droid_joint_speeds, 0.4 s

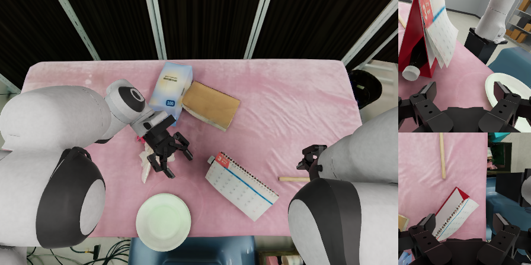R joints 0 -40 1 -153 0 112 45, 330 -241 315, -2 0 -100, -100 -1 2, 85. L joints -7 40 4 -108 -45 89 92, 419 51 83, -65 -64 -40, -76 57 33, 85. Camera 237 -7 847, 37 1 -93, 5 -100 1

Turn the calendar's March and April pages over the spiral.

[-0.08, -0.07, 0.03, -0.08, 0.03, 0.02, 0.28, 0.00, -0.06, 0.06, -0.08, -0.08, -0.08, 0.17, 0.03, 0.00]
